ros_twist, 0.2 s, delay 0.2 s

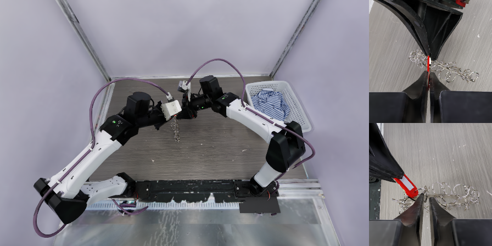R 285 57 228, -1 93 -37, 96 -9 -27, 9. L 257 88 264, 49 -69 -52, -87 -38 -32, 3. Camera -112 15 856, 49 2 -87, 0 -100 -3

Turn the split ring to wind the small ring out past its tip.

right_twist: {linear: {x: 0.001, y: 0.001, z: 0.002}, angular: {x: 0.00, y: 0.00, z: 0.00}}
right_gripper: {position: 0.009}
left_twist: {linear: {x: 0.000, y: 0.000, z: 0.000}, angular: {x: 0.00, y: 0.00, z: 0.00}}
left_gripper: {position: 0.000}
